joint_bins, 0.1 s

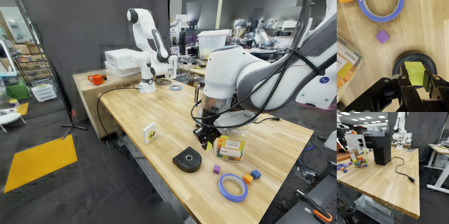R joints 18 21 20 -124 -10 144 45, 447 352 161, 0 1 -100, 3 100 1, 25. Camera 165 655 543, 77 -38 -51, -45 -89 -2

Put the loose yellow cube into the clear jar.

125 122 126 127 132 123 135 1
